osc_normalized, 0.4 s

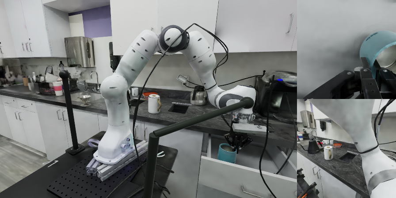R 214 -584 -66, -5 -1 -100, -18 98 0, 9. Camera -553 -419 389, 88 39 -26, 41 -91 0

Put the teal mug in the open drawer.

[0.000, -0.001, -0.068, 0.000, 0.000, 0.000, 1.00]
